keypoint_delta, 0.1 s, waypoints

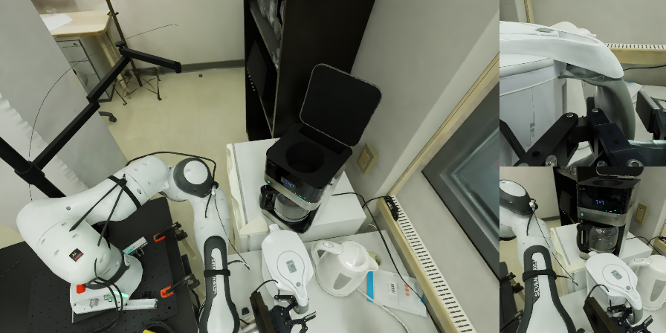R 180 888 136, 92 7 37, 37 1 -93, 38. Camera 943, 0 80 61, 100 0 0

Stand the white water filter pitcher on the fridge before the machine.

R497502501501501496498500504
